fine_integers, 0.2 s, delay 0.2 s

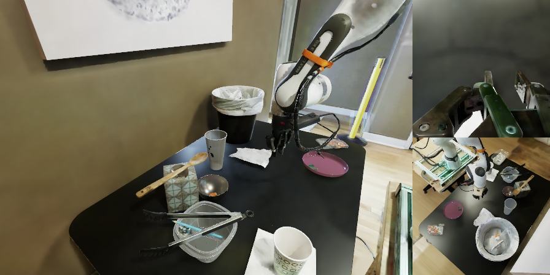R 472 -117 127, -2 1 -100, 30 95 0, 33. Camera 224 581 567, 60 -65 -47, -75 -66 -3
47236,-11670,12656,-4762,-30888,-70,3333

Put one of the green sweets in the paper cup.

43968,-16223,11579,-1720,-31330,-80,3334
